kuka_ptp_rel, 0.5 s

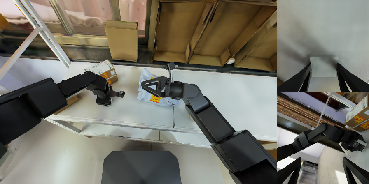R joints -9 17 26 -89 -94 21 52, 478 -3 247, 18 98 0, 42 -7 -91, 77. L joints 41 -27 -69 59 18 -52 -47, 523 196 12, 0 -1 -100, -100 3 0, 47. Torso joints 14. Base. Camera 218 24 651, 50 0 -87, -1 -100 0

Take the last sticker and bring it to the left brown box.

R: GRIP(76.5)
L: PTP_REL {A1 0.00, A2 -1.89, A3 1.18, A4 5.71, A5 6.92, A6 -0.51, A7 -9.30}
L: GRIP(44.4)
